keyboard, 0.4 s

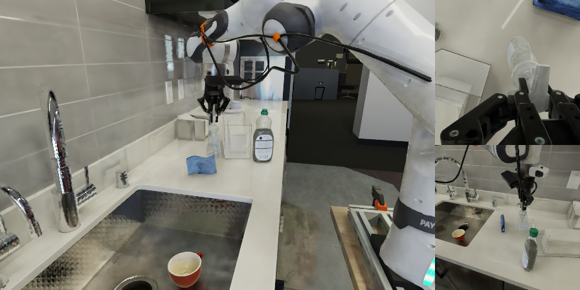R -15 235 1084, -1 100 0, -94 -1 -35, 19. Camera 427, 0 30 95, 100 0 0

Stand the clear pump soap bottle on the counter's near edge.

> f1 s1 x19
